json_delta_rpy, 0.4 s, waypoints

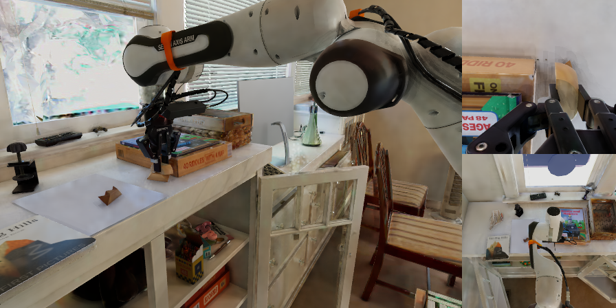R 737 30 39, 1 0 -100, 0 100 0, 24. Camera 146 558 303, 54 -79 -29, -82 -57 0

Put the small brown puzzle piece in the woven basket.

{"arm": {"position": {"x": 0.3, "y": -14.9, "z": 61.1}, "rotation": {"roll": -1.0, "pitch": -0.5, "yaw": 2.8}, "grip": 0.00}}
